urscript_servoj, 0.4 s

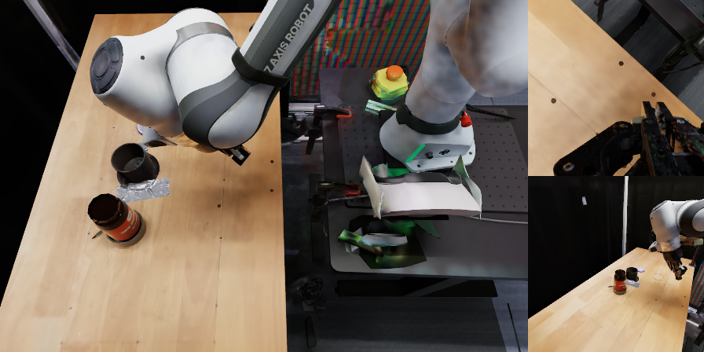R joints 9 9 11 -128 -6 112 -23, 392 132 150, -39 -22 -89, -70 70 14, 9. Camera 322 485 745, 3 -45 -89, -100 -6 -1
servoj([0.1657, 0.1600, 0.1990, -2.2396, -0.0987, 1.9531, -0.3996])
rq_move(229)

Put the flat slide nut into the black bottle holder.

servoj([0.0696, 0.3264, 0.1875, -1.9388, -0.1178, 2.0665, -0.8874])
rq_move(255)
